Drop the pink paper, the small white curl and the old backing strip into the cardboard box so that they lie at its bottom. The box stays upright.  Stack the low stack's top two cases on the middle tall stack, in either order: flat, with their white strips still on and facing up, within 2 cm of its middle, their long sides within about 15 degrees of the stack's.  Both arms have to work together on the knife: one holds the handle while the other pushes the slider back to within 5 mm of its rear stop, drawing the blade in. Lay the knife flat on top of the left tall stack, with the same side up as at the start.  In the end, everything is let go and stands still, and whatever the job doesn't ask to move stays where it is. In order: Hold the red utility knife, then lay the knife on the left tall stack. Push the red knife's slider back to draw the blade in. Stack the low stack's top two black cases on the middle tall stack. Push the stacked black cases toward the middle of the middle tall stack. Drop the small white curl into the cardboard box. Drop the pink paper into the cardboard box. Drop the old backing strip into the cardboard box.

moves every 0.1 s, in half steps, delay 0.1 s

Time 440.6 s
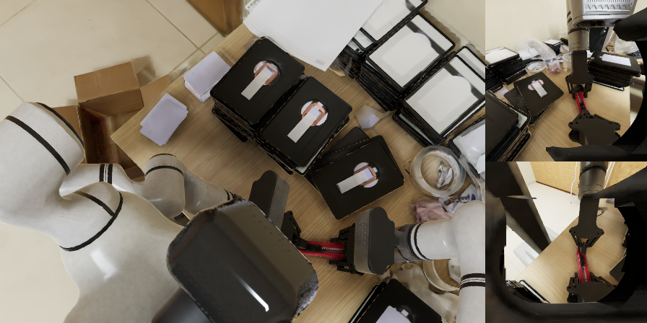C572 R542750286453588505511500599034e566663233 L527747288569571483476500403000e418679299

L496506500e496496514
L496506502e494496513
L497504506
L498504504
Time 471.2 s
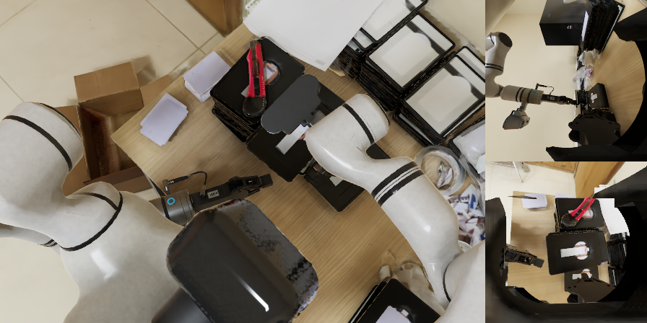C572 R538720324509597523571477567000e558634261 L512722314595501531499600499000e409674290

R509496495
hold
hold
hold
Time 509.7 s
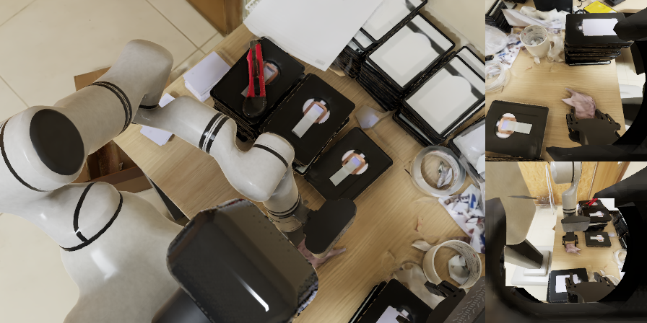C572 R564703260467589532569500572061e580638182 L526750288523595480434500424061e461669331

L500500500500502500460
L500500502500500500460
L500500502500500500460
L500500502500500500460
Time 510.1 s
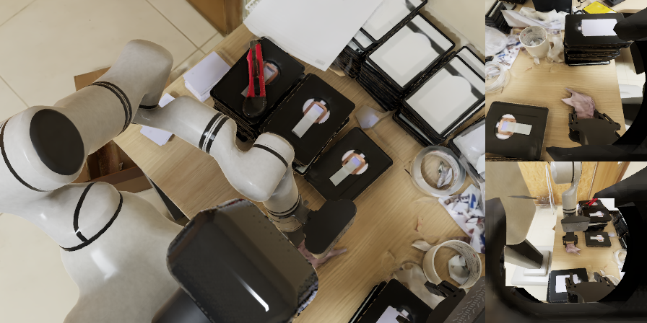C572 R564703260467589532569500572061e580638182 L526750287523595480434500425049e461669331

hold
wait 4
L488474503
L477450506
L468448515
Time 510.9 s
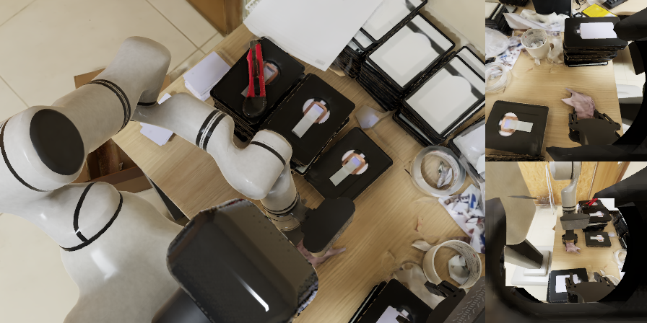C572 R564703260467589532569500572061e580638182 L524746287523595479434500425049e460668332

L463454522
L458468530503500506490
L456480537503500510490
L453488543503500512490
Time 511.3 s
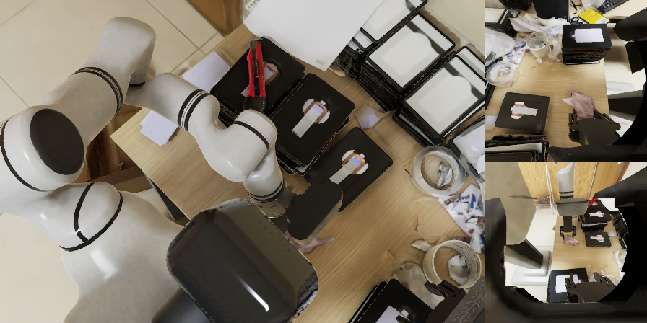C572 R564703260467589532569500572061e580638182 L517738292521596480434499425049e456664337

L451492547504500515490
L446496548504500515490
L449494547503500512490e472486515
L448494549503500512490e470486513
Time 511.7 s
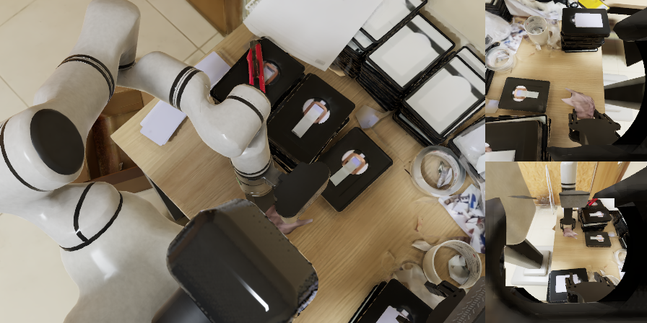C572 R564703260467589532569500572061e580638182 L507736301512598482433494426049e453659342

L447496546502500514490
L447496546504500515490
L446496548504500515490
L447494546502500514490
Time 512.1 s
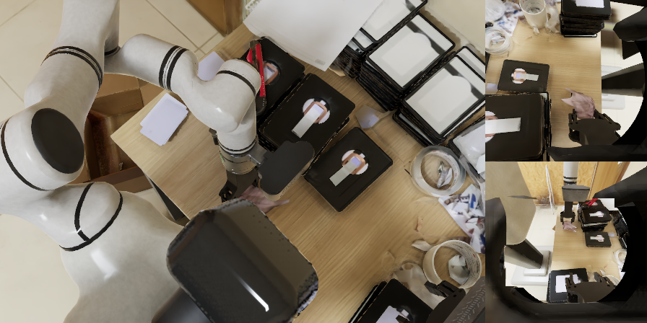C572 R564703260467589532569500572061e580638182 L497735310503599484433490426049e447655345

L446494548502498514490
L445496546503498512490
L445496544505500513490
L443496544505498511490
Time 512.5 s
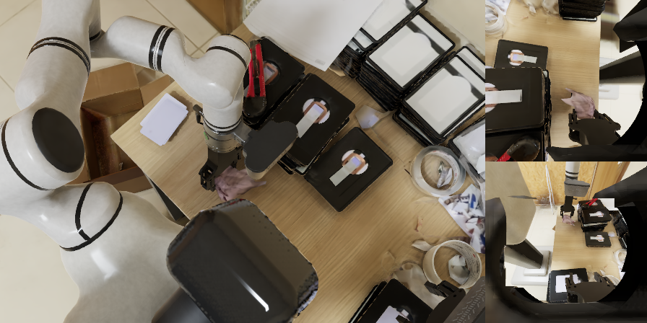C572 R564703260467589532569500572061e580638182 L487733319494599485434485426049e442651347

L445494542505498507490
L441494542506496505490
L443494540506496503490e442488494
L441496540506496503490e441488489
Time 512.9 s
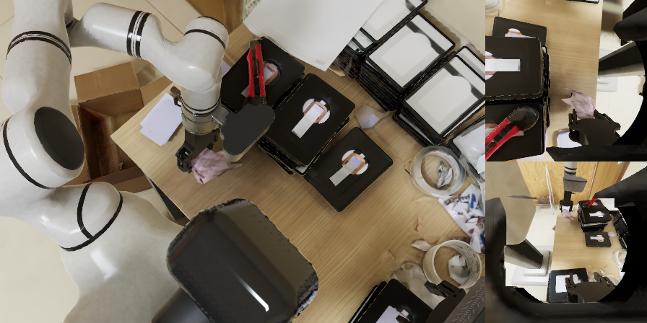C572 R564703260467589532569500572061e580638182 L476732327490599489436485425049e433647348

L439496540506496503490
L439496540506496503490
L439496540506496503490
L440494538506496503490
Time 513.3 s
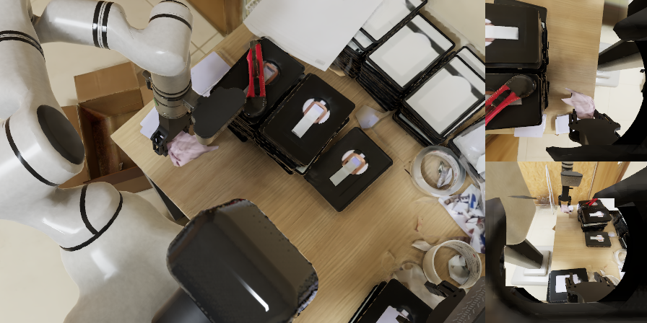C572 R564703260467589532569500572061e580638182 L464731335489599492437487423049e422643346

L440494538506496503490
L440494536506496503490
L440496536506496503490
L440496536506496503490
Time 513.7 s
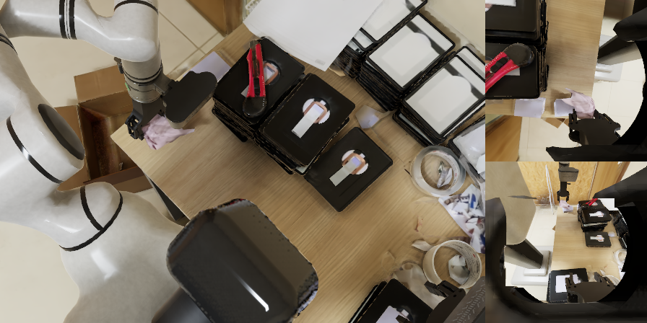C572 R564703260467589532569500572061e580638182 L453730343488599496438490422049e412636342

L438494535506494503490
L440494538506496503490
L440496538506496503490e463482472
L441500538506494503490e467486472
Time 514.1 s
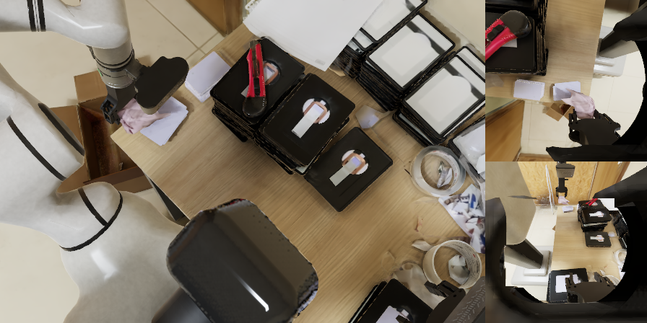C572 R564703260467589532569500572061e580638182 L442729350488599500440492421049e404630338

L442504536506494503490
L445506542508496505490
L447508544507498507490
L451510545509498509490
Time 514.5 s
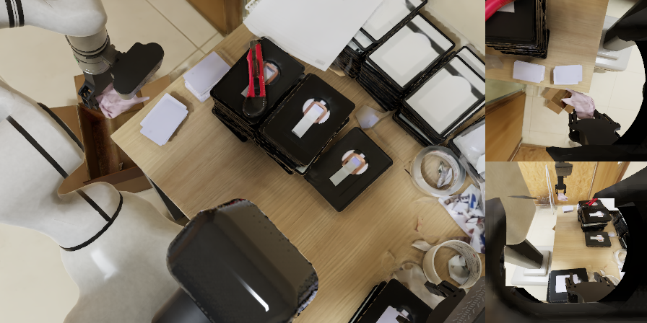C572 R564703260467589532569500572061e580638182 L431730358485599504442495419049e399628334

L451512545509496511490
L455516545509498513490
L460520548509498511490
L464520548509500509490
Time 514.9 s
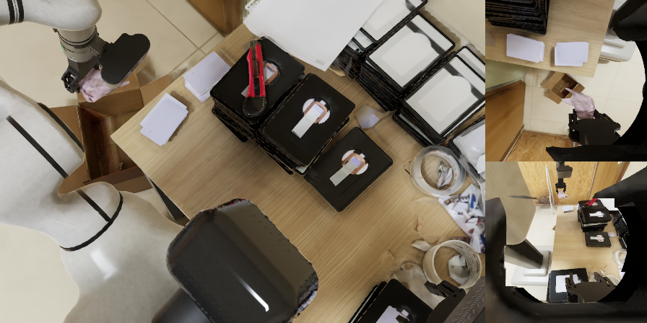C572 R564703260467589532569500572061e580638182 L420732368477597510444495417049e400629334

L462520548509498509490
L464522548509498511490
L464522548509500511490
L467522547509500509490
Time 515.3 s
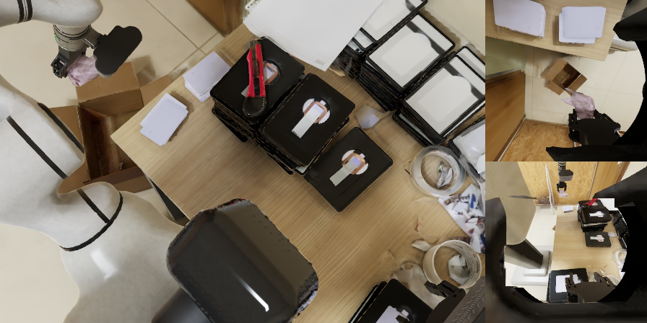C572 R564703260467589532569500572061e580638182 L412736379469594516445496417049e402633335

L463522546509498509490
L463522546507498511490
L465522546507498511490e520538504
L466522549509500509490e520538502
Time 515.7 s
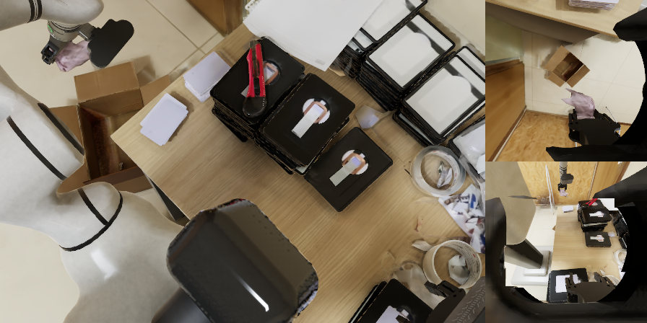C572 R564703260467589532569500572061e580638182 L403740389461590521446497416049e405638337

L465524544509500509490
L465522544509498511490
L467522547509498511490
L485516527504500504490
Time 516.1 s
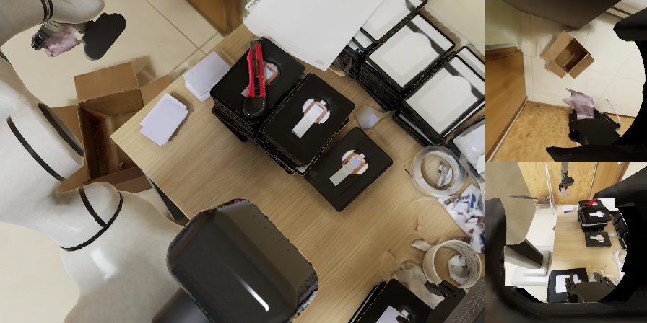C572 R564703260467589532569500572061e580638182 L394743399454585527448498415049e410644338

L487516523504502504490
L481516528505500507490
L481516526505500507490
L496512516
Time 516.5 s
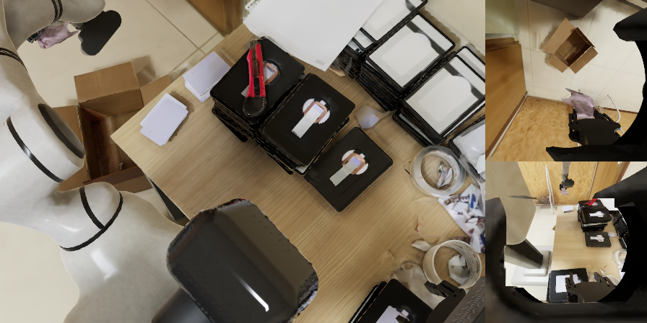C572 R564703260467589532569500572061e580638182 L389746405450581530448499414049e414648339

L495510511
L491508513502500502490
L491508513504498502490
L495510511
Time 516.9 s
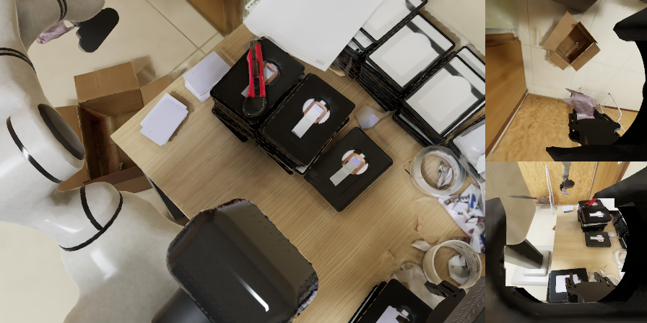C572 R564703260467589532569500572061e580638182 L387747408448580531448500414049e418650340

L495508510502500504490
L497508508
L499510508
L495508508502500502490
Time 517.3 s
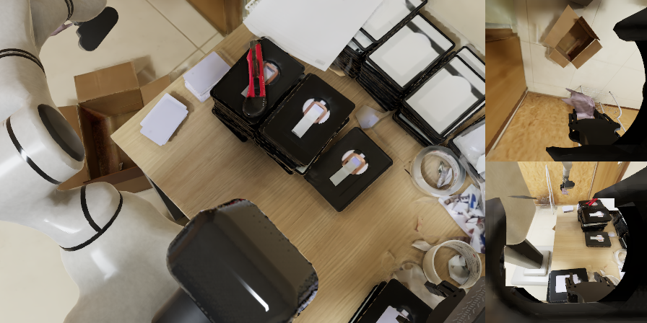C572 R564703260467589532569500572061e580638182 L385748411446578532449500414049e421652341

L500506502
L506504499
L502502498
hold
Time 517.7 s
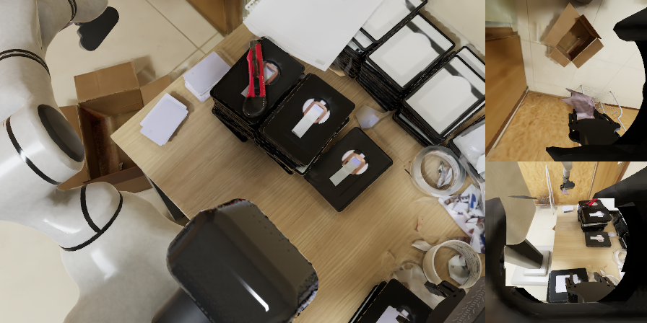C572 R564703260467589532569500572061e580638182 L385749411446578533449501414049e423653341

hold
hold
L498502498498500500514
L498502498498500500514
L504502500500500498512
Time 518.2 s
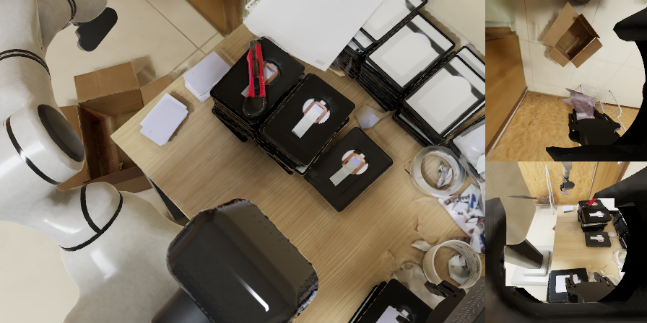C572 R564703260467589532569500572061e580638182 L384748411446578532449499414054e423653341

L506502503
hold
hold
hold
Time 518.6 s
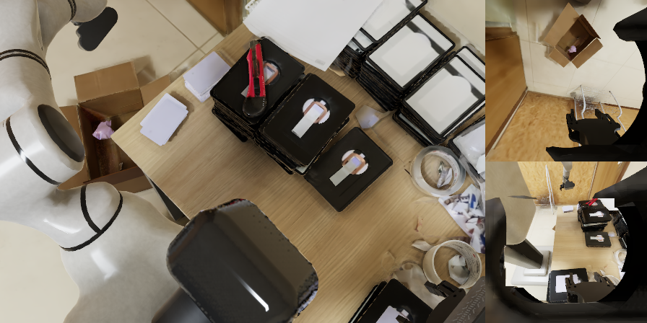C572 R564703260467589532569500572061e580638182 L384749411446578532449500414061e422653341

L521494478496500496500
L539490454493502491500
L518486464494502495500
L510482463494500497494
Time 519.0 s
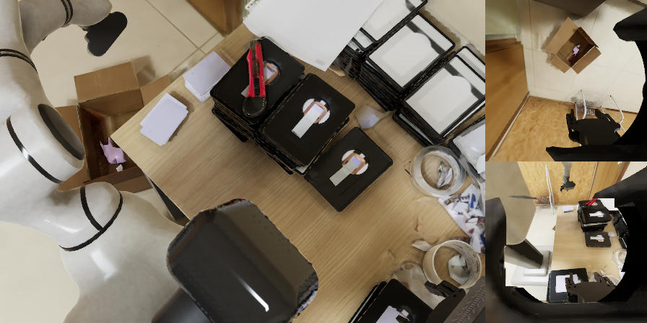C572 R564703260467589532569500572061e580638182 L391749406451581531447500415061e417650340

L531484455495500493494
L524488466496500496500
L516486464494500497500
L533484453493502493500
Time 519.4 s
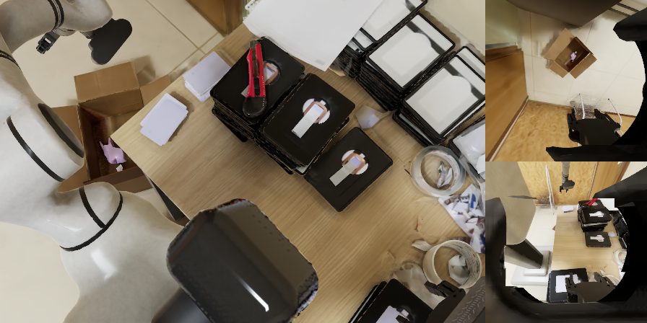C572 R564703260467589532569500572061e580638182 L397746398454584528447499415056e411647338

L524488464495502493500
L518488464494500495493
L531486453493500493493
L528490465495500493500
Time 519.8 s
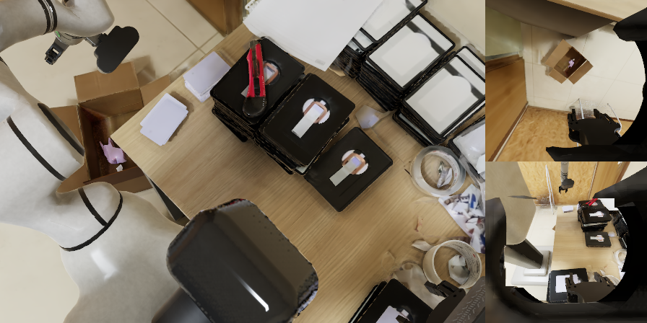C572 R564703260467589532569500572061e580638182 L405744389459588524446498416052e407644336

L522488464494500495500
L533486453493502493500
L528490465494502495500
L522488464494500495493e489502489
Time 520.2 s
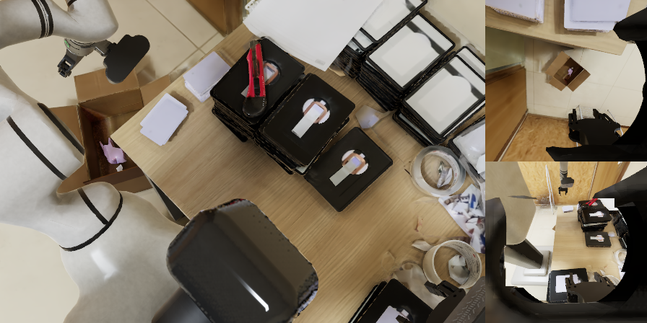C572 R564703260467589532569500572061e580638182 L412742381465591521445497417050e405642335

L535486454493500493493e487502487
L527494459494502495500
L526492461495502493500
L536488452493500491500
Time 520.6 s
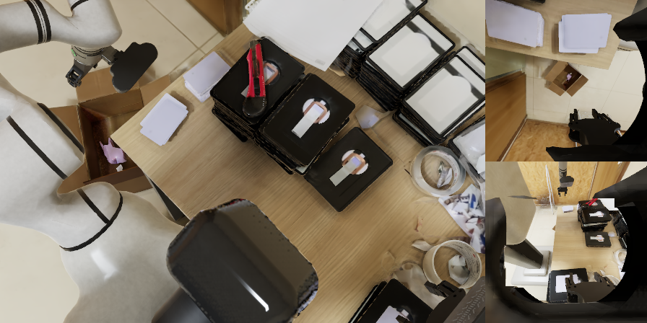C572 R564703260467589532569500572061e580638182 L419740373469593518444497417043e403642334

L526490463494500495500
L526492465494502495493
L537488456493502493493
L528492465495502493495
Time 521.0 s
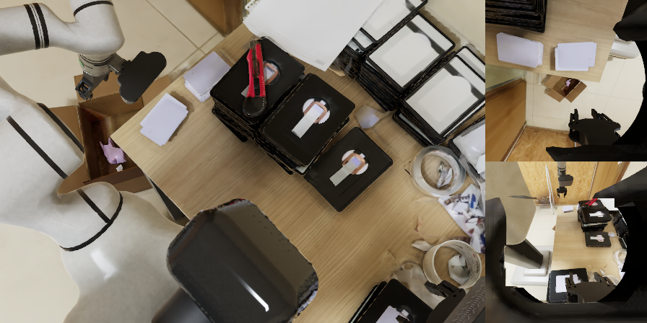C572 R564703260467589532569500572061e580638182 L426738365474596513443496418039e402641333

L530492467495502493495
L541490458493500493500
L534494468494502495500
L536496468494502495500
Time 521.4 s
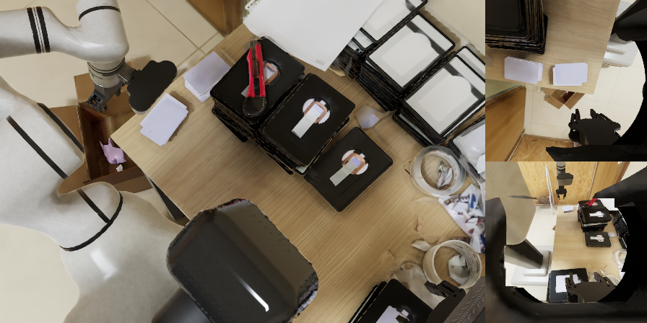C572 R564703260467589532569500572061e580638182 L433737357479597509442496418033e403642333

L547496459492502495500
L540498468492504495500
L540498470494504497500
L548496463492502499500
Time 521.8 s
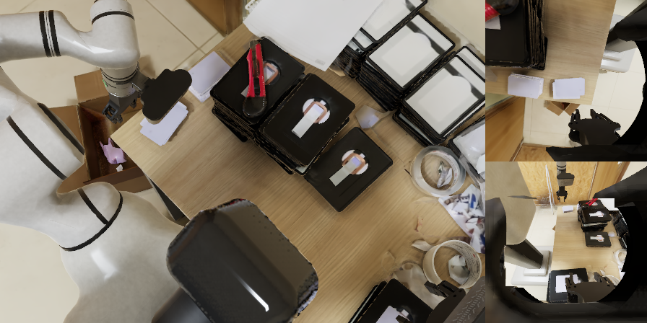C572 R564703260467589532569500572061e580638182 L441736351482598506441494419033e406644335

L545498471492504497500
L543500473494504497500e529528507
L550500465492502497500e539534508
L547500471494502495500
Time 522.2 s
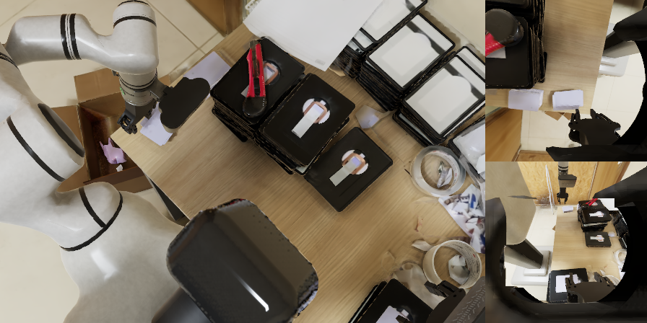C572 R564703260467589532569500572061e580638182 L450736344484599501440491420033e412648338

L545500471494502497500
L552500466492504499500
L545500473492504497500
L543500473494502497500
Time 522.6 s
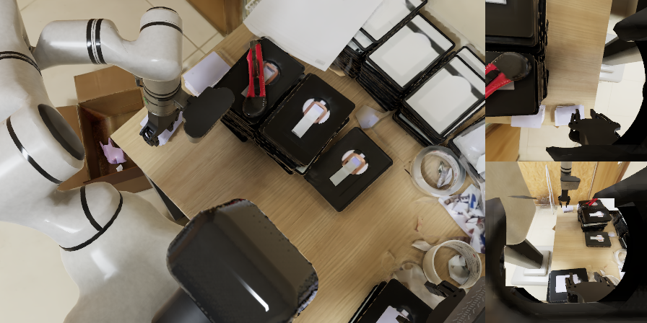C572 R564703260467589532569500572061e580638182 L460736338486599497438489422033e420653340

L552502467492502497500
L545502471492504497500
L542500470494502497500
L550500465492502497500
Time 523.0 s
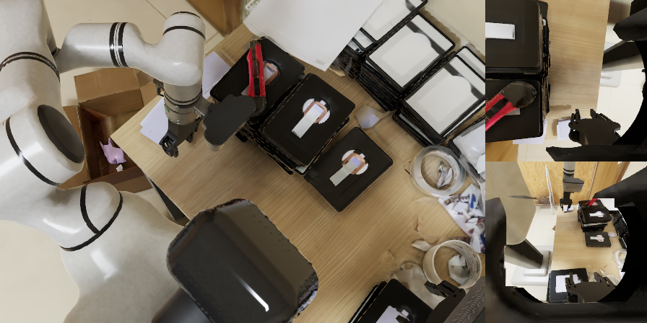C572 R564703260467589532569500572061e580638182 L469736333488599493437486423033e428656341

L543500471492504497500
L542500470494504499500
L550500463492502499500
L544500469494502497500
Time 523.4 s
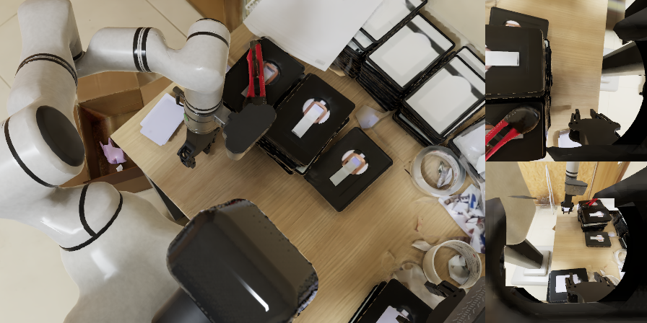C572 R564703260467589532569500572061e580638182 L479736327489599488436484425033e436659341

L540500468497502494500
L549500461497502490500
L542500468499502490500
L542500468499502490500
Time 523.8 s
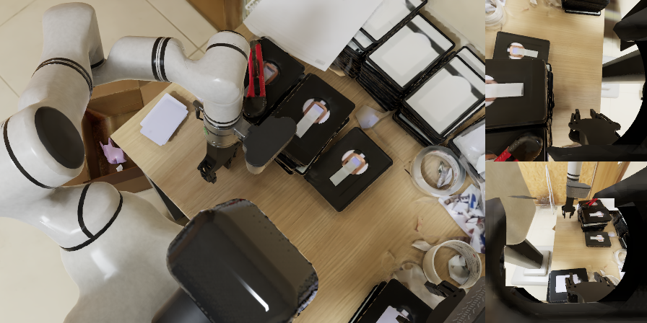C572 R564703260467589532569500572061e580638182 L488736320494599485435485426033e442662340

L551500461499500488500
L542500466499500490500
L540500466499502490500
L551500461501500488500
